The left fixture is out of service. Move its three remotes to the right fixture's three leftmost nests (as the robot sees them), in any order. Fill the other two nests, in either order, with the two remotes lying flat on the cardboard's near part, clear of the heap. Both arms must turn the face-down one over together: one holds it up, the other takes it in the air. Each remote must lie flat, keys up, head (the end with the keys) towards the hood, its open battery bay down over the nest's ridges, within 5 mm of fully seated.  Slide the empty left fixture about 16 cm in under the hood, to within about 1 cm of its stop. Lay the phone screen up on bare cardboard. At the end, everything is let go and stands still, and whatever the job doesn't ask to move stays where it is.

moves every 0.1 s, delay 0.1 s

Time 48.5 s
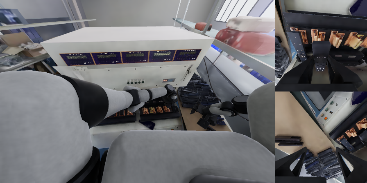C546 R604630315502599514426492567088e617515251 L564647358498597523401501487034e490565306

R502508497499496491500 L507516497502503501490e513506494
R502505498500498494500 L506506498e505505497
R501502498 L505501498
R501501498 L502499500
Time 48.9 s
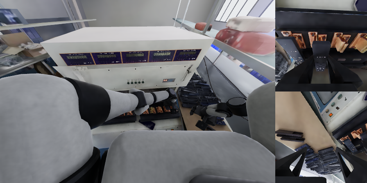C546 R605632315512598515423499564088e617516252 L565653358496597526401499490034e496566304

R502501498 L503499500
R502501499 L503498500
R502501499 L502498500
R501501499 L502499500
hold
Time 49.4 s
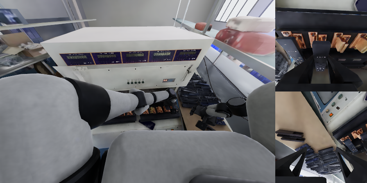C546 R606632315512598514423500564088e617516252 L566653358496597526401499490034e496566304

hold
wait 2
L502500500
L504500499
L505501499
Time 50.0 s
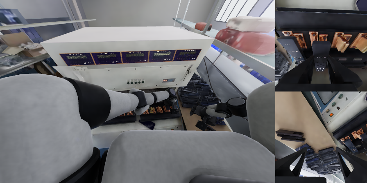C546 R606632315512598514423501564088e617517252 L566653358496596526400499490034e497566304

L504502499
L502502500
hold
hold
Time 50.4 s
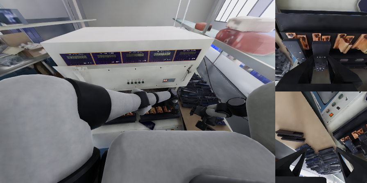C546 R606632315512598514423501564088e617517252 L568653358497596527400499491034e499565303

L498503500
L498505500
L499505500
L500505500
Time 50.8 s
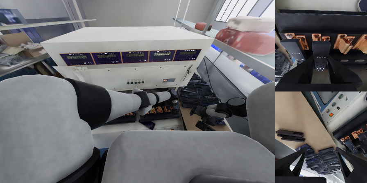C546 R606632315513598514423501564088e617517252 L568654358496596526400499491034e500565303

L501504500
L500503500
L500503500e501506498
L500504500e501507498
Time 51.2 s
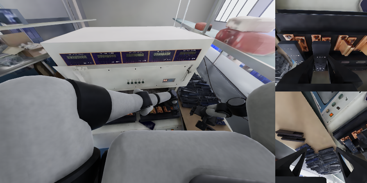C546 R605632315512598514423501564088e617517252 L568656358496596527400499491034e502565303

L500506498
L500505499
L500504500
L500503499
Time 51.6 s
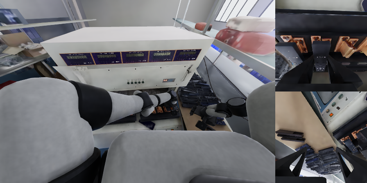C546 R605632315512598514423501564088e617517252 L568657358496596527400498491034e502566302

L500503499e499505499
L499503499
L500500500500500500490
L500500500
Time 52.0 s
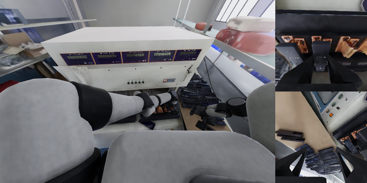C546 R605632315512598514423501564088e617517252 L569657357497596526400499491034e502567302

hold
L498500501
L496501501
L494500500
L495500499
L496501500
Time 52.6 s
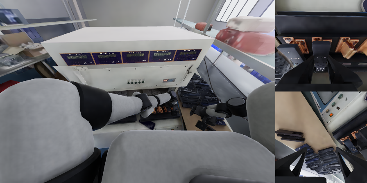C546 R605632315512598514423501564088e617517252 L569657357498596527400500492034e501568302

L496501501500499501523
L497501501500499501523
L497501500500499501517
L497501500
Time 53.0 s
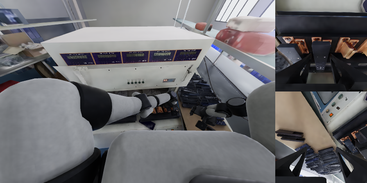C546 R605632315512598514423501564088e617517252 L569657357498596527400500492055e501569302

L498500501
L498500501
hold
L499491501
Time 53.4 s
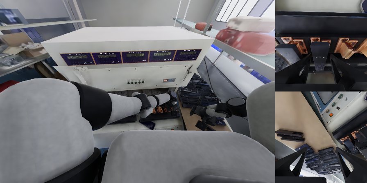C546 R605632315512598514423501564088e617517252 L568658357497596526400499491055e499569302

L500482501
L498473502
L493470501
L474480500500500501505
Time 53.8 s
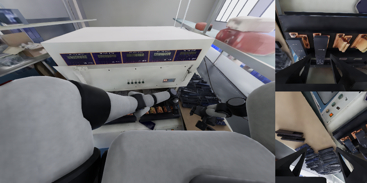C546 R605632315512598514423501564088e617517252 L568647356498596526400500491055e491570303

L458490498500500501505
L437501497e436513498
L427504496e431509494
L425504493
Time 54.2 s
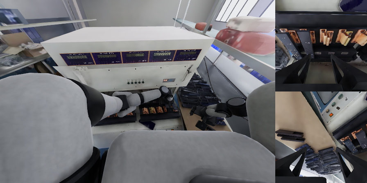C546 R605632315512598514423501564088e617517252 L549643355498596527400501492059e470572303

L424503493
L426500494
L428500493
R496501508499495501467 L428500492
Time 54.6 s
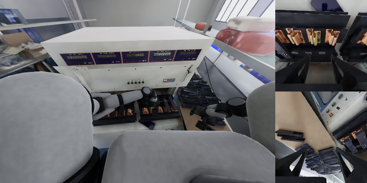C546 R605632315512598514423501564088e617518253 L520643352497596527400499490059e445568298

R492503516498491501467 L428500491
R485506533496483501480 L428499492499499500500
R477509542495477502500 L428498491e458477471
R470511553495472503500 L430497492e464477471
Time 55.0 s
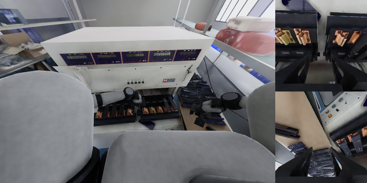C546 R602633323509599511413503549054e617524258 L496643350497597526401499490059e429559290

R465513555493469503500 L433499491
R465517555493471503500 L441504489
R463518552494473504500 L449503492
R469523539496481504500 L465509495
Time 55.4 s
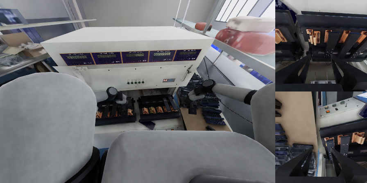C546 R593639345506600504401505510054e613545276 L470642347497597526401499489059e417550281

R473525528498488505500 L475517496
R481522513498492504500 L486522495
R489519505497496503500 L495520497
R493508502498498502500 L500511500
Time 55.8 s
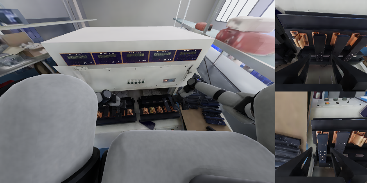C546 R586649355503600501400503492054e602559289 L460648346495597526401498489059e415549278

R495501501 L503505500
R496498500 L503502501
R496498500 L501502500
R496498500 L501501500
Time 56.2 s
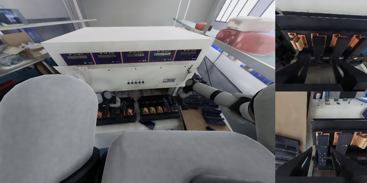C546 R586650355503600500400503492054e600561290 L461649346496597526401499489059e416550278

R496498500 L501501500
R496498500
R497499501
R498499501
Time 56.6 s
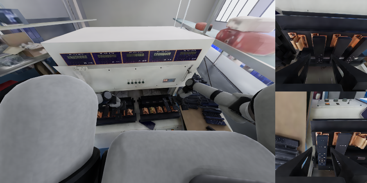C546 R586650355502600500400502492054e600561290 L461649346496597526401499489059e416550278

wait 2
R502500500
hold
R502506499
R502512497
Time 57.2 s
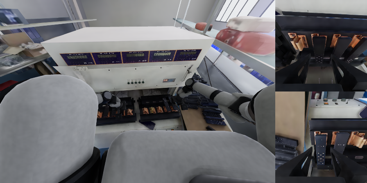C546 R585650356501600500400501491054e600561290 L461649346496597526401499490059e416551278

R501515497
R500517496
R499515498
R499514499
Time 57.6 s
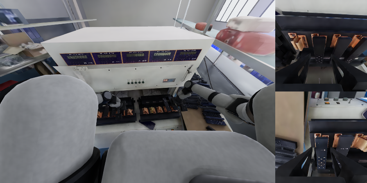C546 R586655355501600500400501491054e599563290 L461649346496597526401499490059e416551278

R499509499500500500469
R500505498500500500469e499497501
R500502499500500500481e500496501
R501502499500501500490
